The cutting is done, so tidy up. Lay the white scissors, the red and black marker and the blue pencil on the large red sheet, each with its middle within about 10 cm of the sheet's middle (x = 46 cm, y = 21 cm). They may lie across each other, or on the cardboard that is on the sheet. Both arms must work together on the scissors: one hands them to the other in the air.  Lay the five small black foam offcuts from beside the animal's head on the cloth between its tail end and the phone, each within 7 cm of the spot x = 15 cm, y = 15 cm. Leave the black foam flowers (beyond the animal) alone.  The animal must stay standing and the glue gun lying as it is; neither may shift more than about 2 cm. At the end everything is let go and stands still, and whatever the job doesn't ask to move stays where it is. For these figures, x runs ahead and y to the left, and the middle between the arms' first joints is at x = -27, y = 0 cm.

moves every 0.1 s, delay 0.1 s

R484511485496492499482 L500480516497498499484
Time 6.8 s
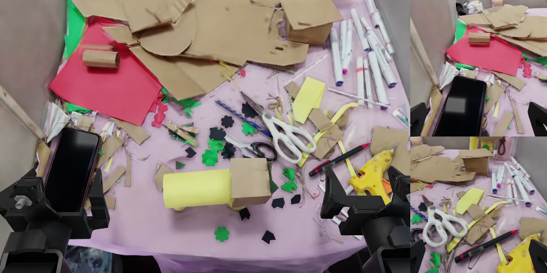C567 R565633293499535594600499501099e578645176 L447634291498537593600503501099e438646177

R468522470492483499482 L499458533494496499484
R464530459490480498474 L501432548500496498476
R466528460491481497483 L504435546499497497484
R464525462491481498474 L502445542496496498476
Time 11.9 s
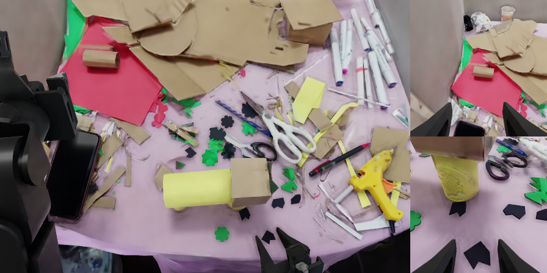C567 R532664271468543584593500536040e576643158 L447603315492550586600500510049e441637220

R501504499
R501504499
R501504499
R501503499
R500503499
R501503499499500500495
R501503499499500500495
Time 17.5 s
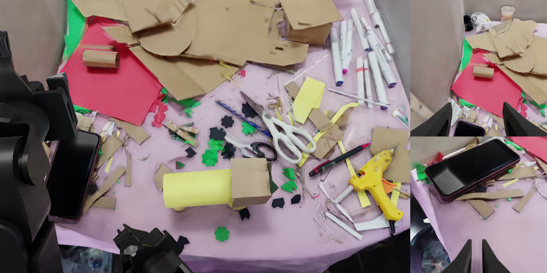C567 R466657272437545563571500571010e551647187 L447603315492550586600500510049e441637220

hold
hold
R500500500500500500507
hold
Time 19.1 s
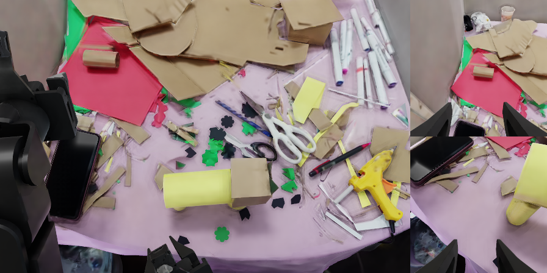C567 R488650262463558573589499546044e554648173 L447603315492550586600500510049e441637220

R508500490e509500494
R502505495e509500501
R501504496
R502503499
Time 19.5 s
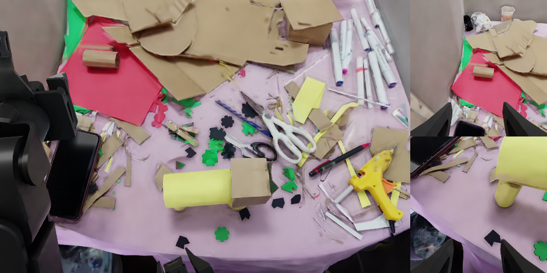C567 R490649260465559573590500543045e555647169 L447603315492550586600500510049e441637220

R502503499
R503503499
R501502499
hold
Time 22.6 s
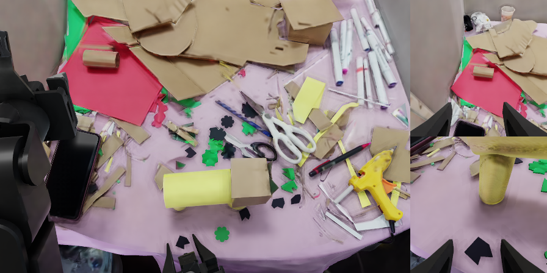C567 R491663268469544584594501534044e559648172 L447603315492550586600500510049e441637220

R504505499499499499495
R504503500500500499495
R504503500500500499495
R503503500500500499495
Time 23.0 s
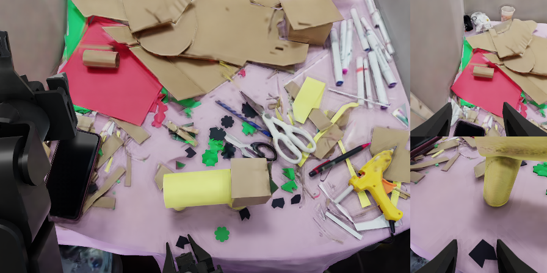C567 R491664268468543584593501536035e560648173 L447603315492550586600500510049e441637220

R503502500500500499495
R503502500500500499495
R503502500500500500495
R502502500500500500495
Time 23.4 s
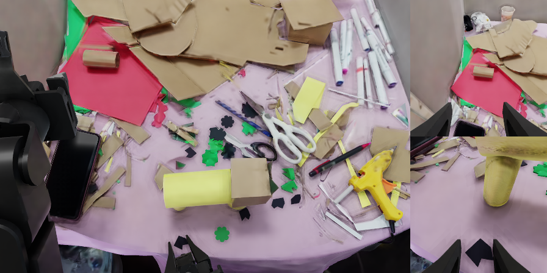C567 R491664268467543584593501536028e561648173 L447603315492550586600500510049e441637220

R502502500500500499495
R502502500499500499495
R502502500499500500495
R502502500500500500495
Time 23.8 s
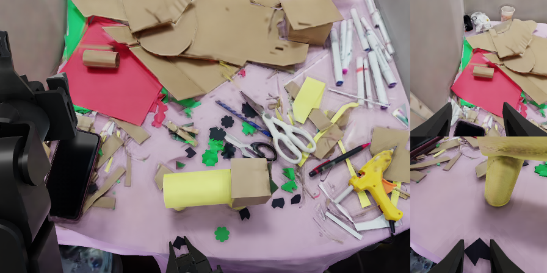C567 R491664268467543584593501537024e561648174 L447603315492550586600500510049e441637220

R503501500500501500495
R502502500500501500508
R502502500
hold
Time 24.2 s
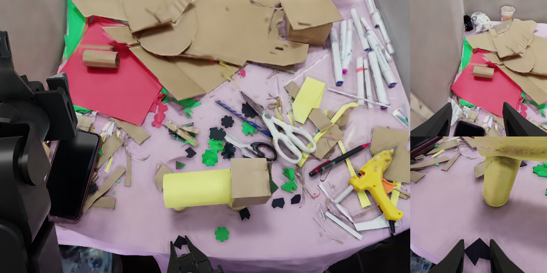C567 R491664268467543584593500536024e561648174 L447603315492550586600500510049e441637220

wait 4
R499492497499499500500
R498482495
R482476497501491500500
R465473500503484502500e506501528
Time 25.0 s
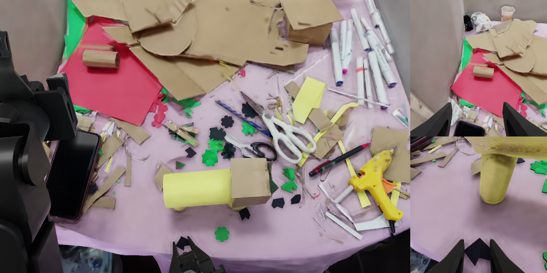C567 R491663266465547581592499540024e562648177 L447603315492550586600500510049e441637220

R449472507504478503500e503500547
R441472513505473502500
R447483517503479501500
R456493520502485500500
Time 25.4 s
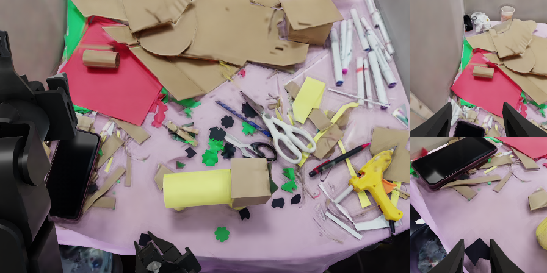C567 R472657271441545567575499566024e562647192 L447603315492550586600500510049e441637220

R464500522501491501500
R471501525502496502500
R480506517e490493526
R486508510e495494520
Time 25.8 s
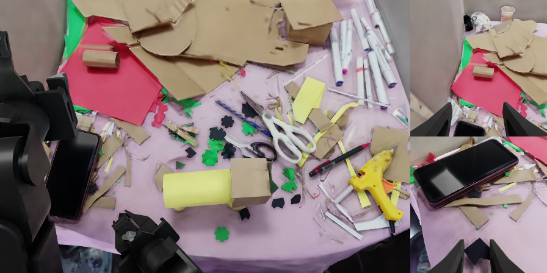C567 R464661280437545563571501570024e558645204 L447603315492550586600500510049e441637220

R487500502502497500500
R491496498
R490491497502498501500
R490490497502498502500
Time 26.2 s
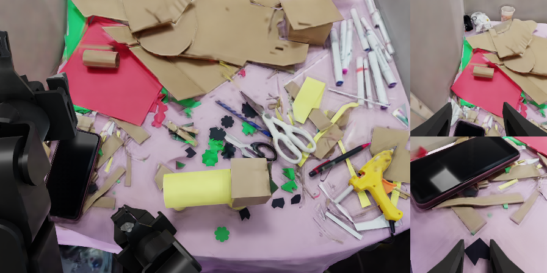C567 R463664281437545563571500571024e558644207 L447603315492550586600500510049e441637220

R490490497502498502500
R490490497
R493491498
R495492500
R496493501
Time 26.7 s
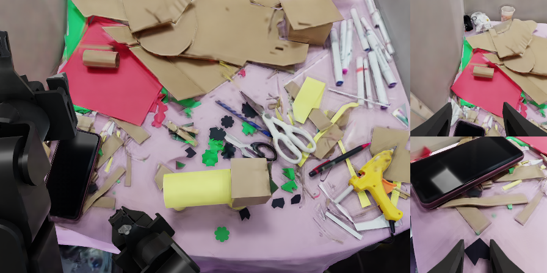C567 R462663280436545563570500571024e557644207 L447603315492550586600500510049e441637220

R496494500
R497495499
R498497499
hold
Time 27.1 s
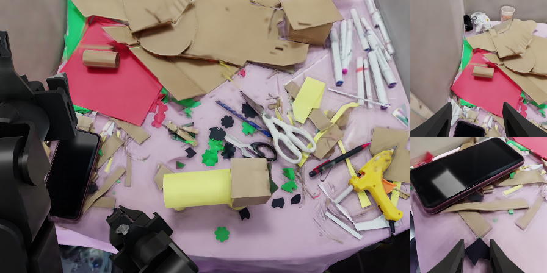C567 R461662280436544563570500572024e557644208 L447603315492550586600500510049e441637220

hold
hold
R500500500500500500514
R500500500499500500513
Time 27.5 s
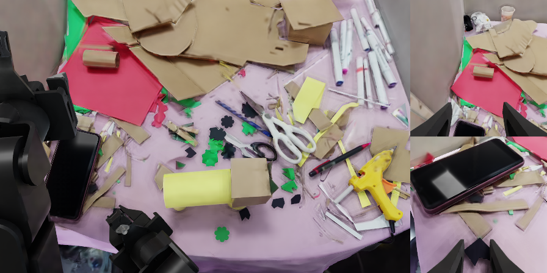C567 R461662280436544563570500572029e557644208 L447603315492550586600500510049e441637220

R500500500499500500508
hold
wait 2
R504491494
R508481488
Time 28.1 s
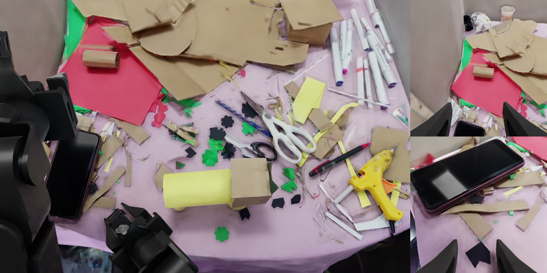C567 R461661280436545562570500572036e558644206 L447603315492550586600500510049e441637220

R518480476
R529492465500502500500
R549506470499506498500
R558506481499509499500e542502465
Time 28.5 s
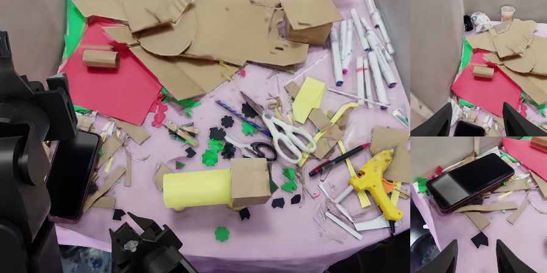C567 R470653271437543565572500570036e565645199 L447603315492550586600500510049e441637220

R569503494500513499500
R572504497499514499500
R572506495499514499500
R571506494499514499500
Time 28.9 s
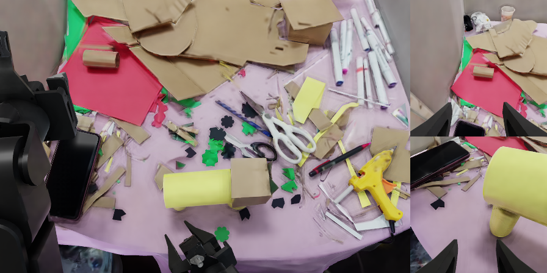C567 R497653271451543576584500554036e580644188 L447603315492550586600500510049e441637220

R571506495498514499505
R571505496499513499505
R567506501499514499500
R563508505498516499500e516492476
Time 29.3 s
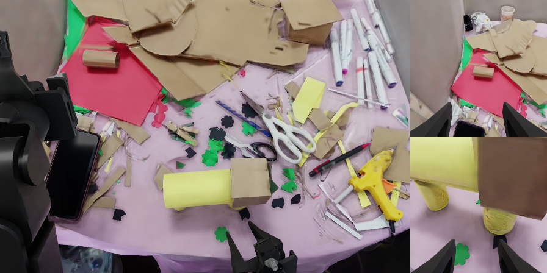C567 R524653273467543584593500536041e591642178 L447603315492550586600500510049e441637220

R551509514499517499500e500499487
R545511521499518499500
R534516526498516499500
R529516530498516499500
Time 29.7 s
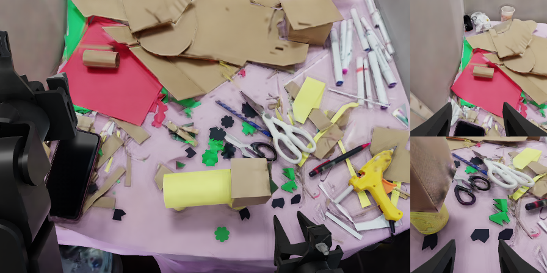C567 R542655280488543589599501513041e592641176 L447603315492550586600500510049e441637220

R520515526499511499500
R512518519499506499500
R508517508498503499500
R505511503
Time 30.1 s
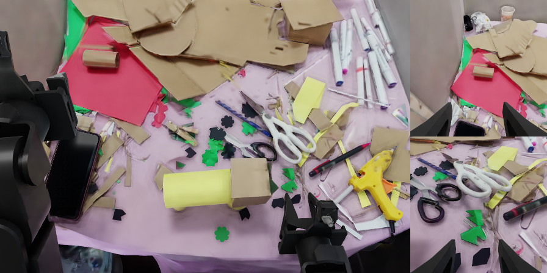C567 R546658288497543590600500503041e587643180 L447603315492550586600500510049e441637220

R503505500
R503505500
R503505500
R502504500
R501503500
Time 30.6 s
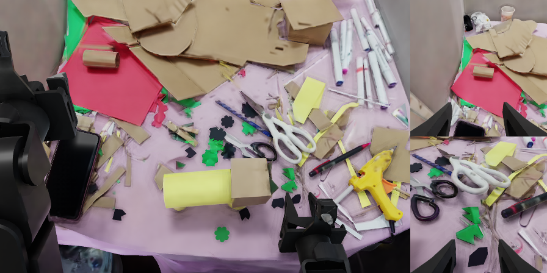C567 R547660289498544590600500502041e587643180 L447603315492550586600500510049e441637220

hold
hold
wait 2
R500505500500500500495
R500510500500500500495
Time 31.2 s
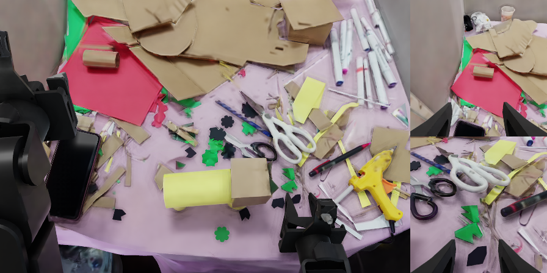C567 R547661289498543590600500502039e587643180 L447603315492550586600500510049e441637220

R500513500499500499495
R500513499499500499495
R500508499499500500495
R499505498499500500495
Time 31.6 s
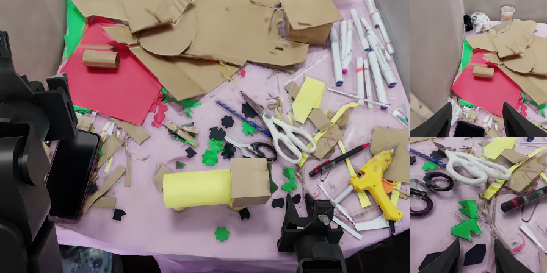C567 R548664289499543590600500501031e586643180 L447603315492550586600500510049e441637220

R500503499499500500495
R500503498499500500495
R501503498499500499495
R501503498499500499495
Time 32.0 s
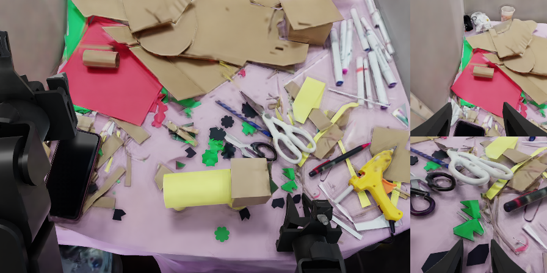C567 R547664289498543590600500502024e586643180 L447603315492550586600500510049e441637220

R502503498499500500495
R502503499499500499495
R502502499499500499495
R502503499499500499495
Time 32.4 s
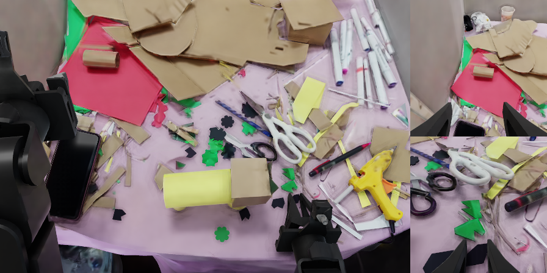C567 R547664289498543590600501502019e586643180 L447603315492550586600500510049e441637220

R502503499499500500495
R501503498499500500495
R501503499500500499508
R501502499
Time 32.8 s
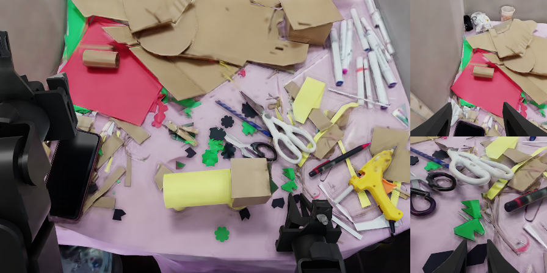C567 R547664289498543590600501502019e586643180 L447603315492550586600500510049e441637220

R501503499
R501502499
R500502499
R500502499
R500502499
R500502499
R500493496
R500484493499499500500
R494478484501494500500
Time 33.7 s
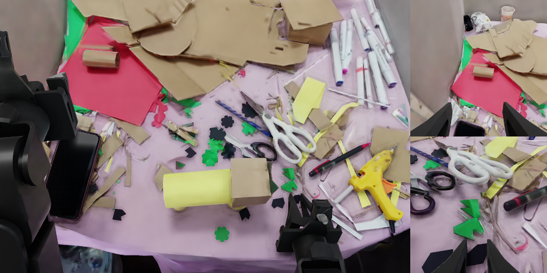C567 R547664288498546589600500502019e588643179 L447603315492550586600500510049e441637220

R490474477503489500500
R483480465502484500500
R476482461502480501500
R465485466502481501500
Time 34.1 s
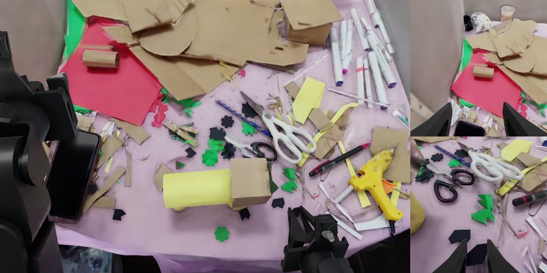C567 R542658277481546587598500522019e594640175 L447603315492550586600500510049e441637220

R457486475502484500500
R441488486502487501500
R432489494502489502500
R425487501503490504500
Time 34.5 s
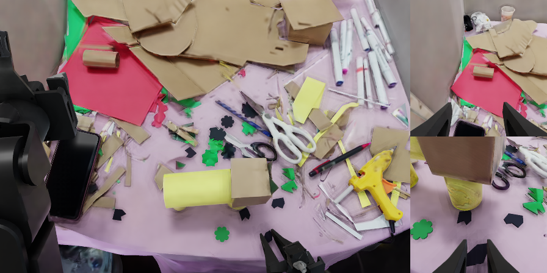C567 R522657270466546582592499539019e592641175 L447603315492550586600500510049e441637220

R429490503503491502500e454516520
R430495501501491501500e453513518
R429496500500491502500
R432494503502491502500
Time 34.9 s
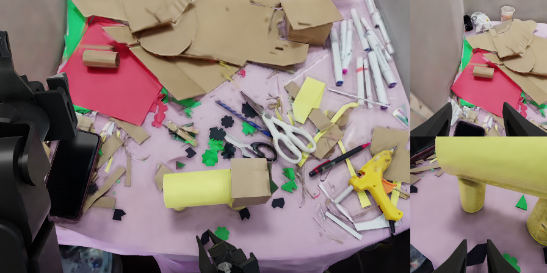C567 R495656270455545577587500550019e574646182 L447603315492550586600500510049e441637220

R435495504502491501500
R447499511501493500500
R457501518502495501500
R472504525
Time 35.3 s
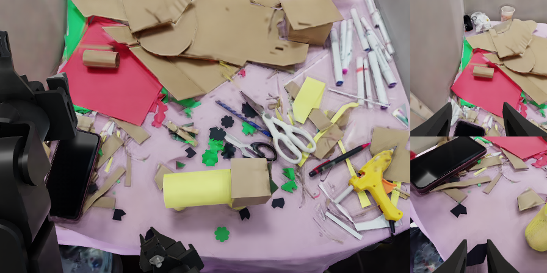C567 R474657273448544573582500558019e561647191 L447603315492550586600500510049e441637220

R481508526
R489510519e495495525
R494509513e500496521
R494503505
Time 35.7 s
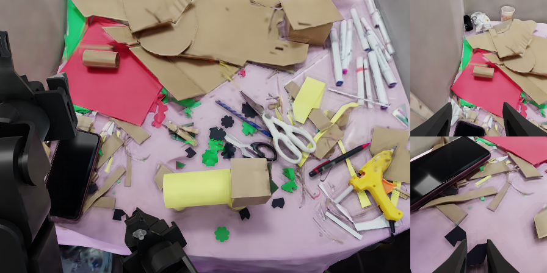C567 R468661280447544573581501558019e556646199 L447603315492550586600500510049e441637220

R499501502
R500496501
R500494501
R499494501
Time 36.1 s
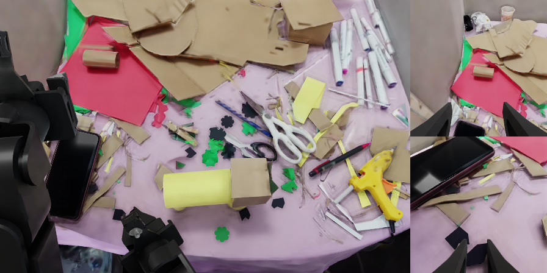C567 R468663280447545572581501559019e556646201 L447603315492550586600500510049e441637220

R499494501
R500494502
R501496502
R500497501
R499497500
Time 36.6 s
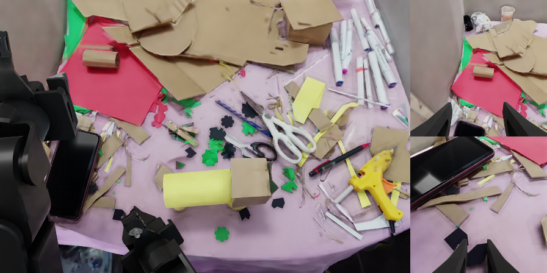C567 R468662281447544573581500559019e556646201 L447603315492550586600500510049e441637220

R499497500
R500498500
hold
hold
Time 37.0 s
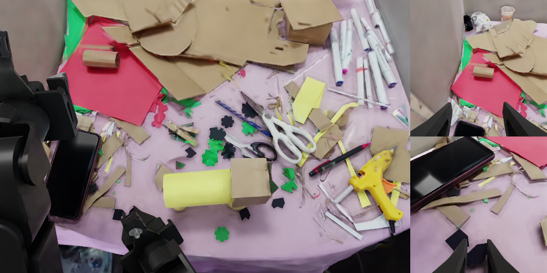C567 R468662281447544573581500559019e556646201 L447603315492550586600500510049e441637220

hold
R500500500500500500514
R500500500500500500513
R500500500500500500507
hold
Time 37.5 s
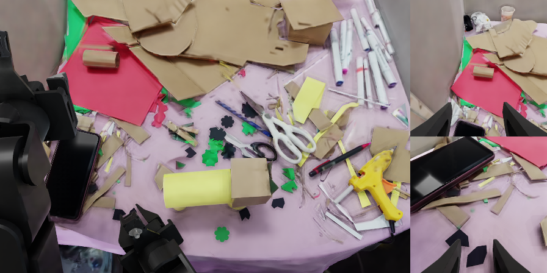C567 R468662281447544573581500559030e557646201 L447603315492550586600500510049e441637220

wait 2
R504491494
R508482488
R516480476
R522488464499501500500
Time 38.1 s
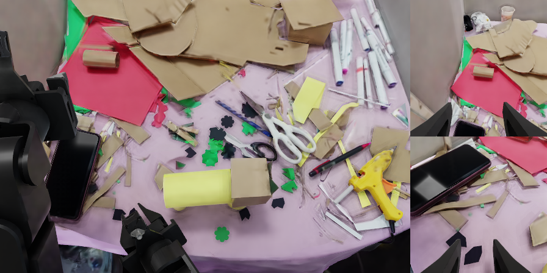C567 R470656279447543573581499559030e560646200 L447603315492550586600500510049e441637220

R539500468498503500500
R550500480499504501500e542499473
R564501493499507500506e548495477
R568500497500508500506
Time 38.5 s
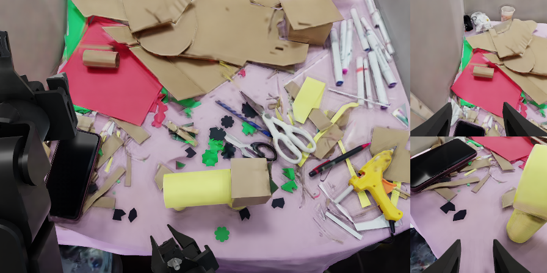C567 R490654271451544576584499554033e575645190 L447603315492550586600500510049e441637220

R567501496499508501506
R567503495498507500500
R567503497499508499505
R566503498500508500500
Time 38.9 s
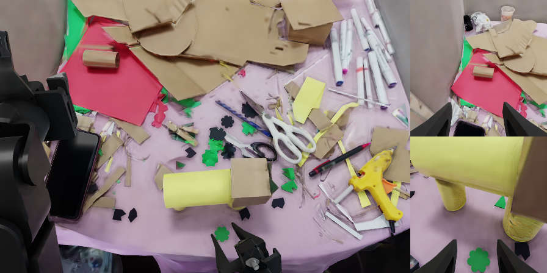C567 R517654272459543580589499545039e593641183 L447603315492550586600500510049e441637220

R555506506499511500500
R547510515499514498500
R527513525499514500500
R518519531497515501500
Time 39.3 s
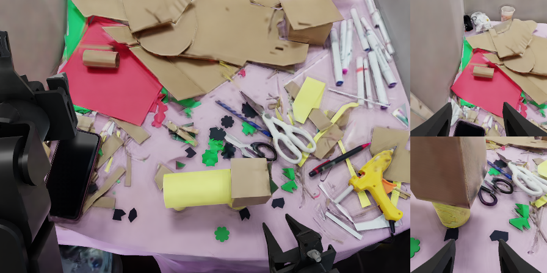C567 R536655277474543586595499530041e599638180 L447603315492550586600500510049e441637220

R507518529498511501500e471514510
R503516522500507500500e478510508
R503517509498504500500
R501512503
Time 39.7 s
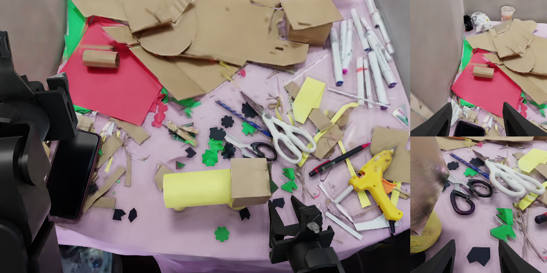C567 R538659286482542589598500520041e593641182 L447603315492550586600500510049e441637220

R500504501
R499504501
R499504501
R499503501
hold
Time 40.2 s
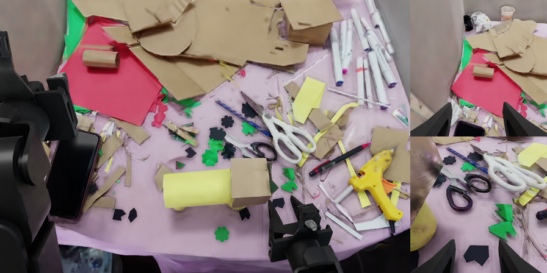C567 R538660286483544588598500519041e593641183 L447603315492550586600500510049e441637220

hold
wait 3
R500505500
R500511499
R500514499
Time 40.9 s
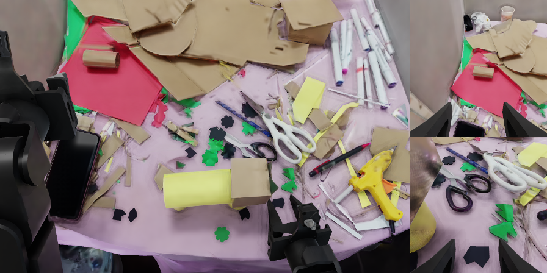C567 R538661287483543589598500519041e592641183 L447603315492550586600500510049e441637220

R500514498
R500509497499500500495
R500506497499500500495
R500505497498500500495
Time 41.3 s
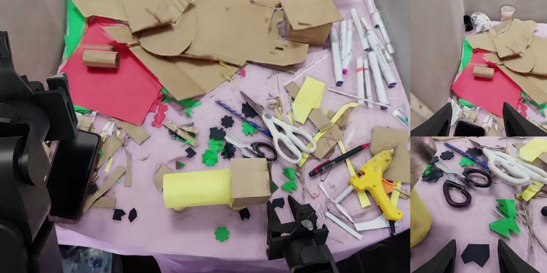C567 R538664287483543589598499519037e592641183 L447603315492550586600500510049e441637220

R500505496498500500495
R500504497499500500495
R501504497499500500495
R501504497499500500495
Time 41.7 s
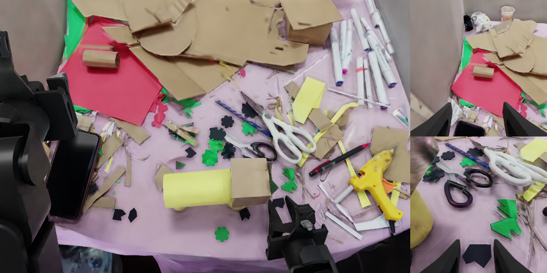C567 R538664287483543589598500519030e591641183 L447603315492550586600500510049e441637220

R501503498499500500495
R501503498499500500495
R501503498499500500495
R501503498499500500495
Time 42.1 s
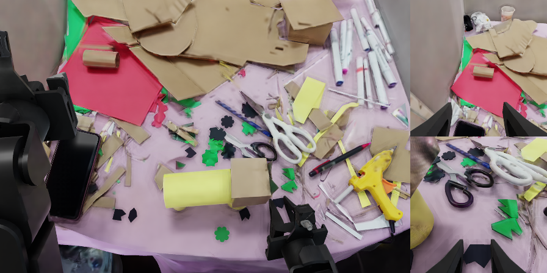C567 R538664287482543589598500519025e591641183 L447603315492550586600500510049e441637220

R501503498499500500495
R501503498499500500495
R501503498499500500508
R501503498
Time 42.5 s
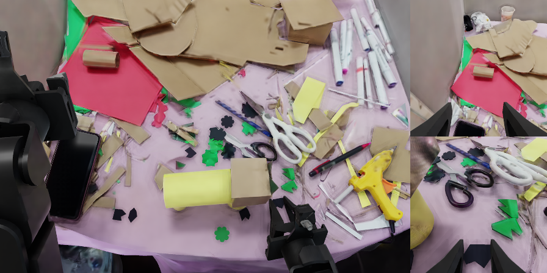C567 R538664287482543589598500519025e591641183 L447603315492550586600500510049e441637220

R501503498
R501503498
R501503498
R501503498
R501503498
R501503498
R501494496
R501485493
R495478486501496500500
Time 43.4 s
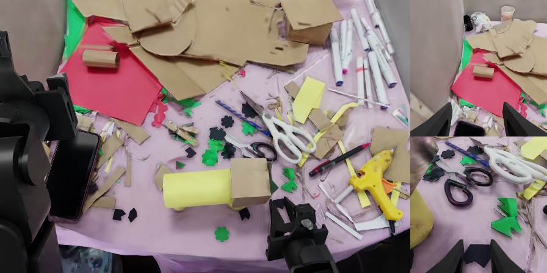C567 R538663286483546587598501518025e592641182 L447603315492550586600500510049e441637220

R491475479503492500500
R484480470502487499500
R475483463501484500500
R463486469501484500500
